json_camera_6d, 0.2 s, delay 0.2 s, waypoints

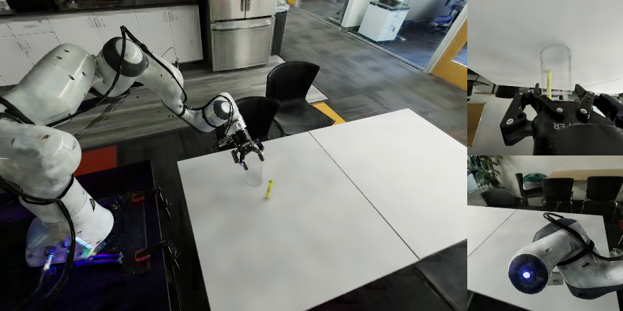R 95 46 999, 44 90 3, 82 -41 41, 88. Camera 849, 1 -69 -72
{"arm": {"position": [0.095, 0.046, 0.999], "rotation": [-0.377, 0.158, 0.913, 0.815, -0.412, 0.408], "gripper": 0.088}}

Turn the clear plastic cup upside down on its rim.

{"arm": {"position": [0.084, -0.007, 0.968], "rotation": [-0.375, 0.158, 0.913, 0.816, -0.410, 0.406], "gripper": 0.088}}
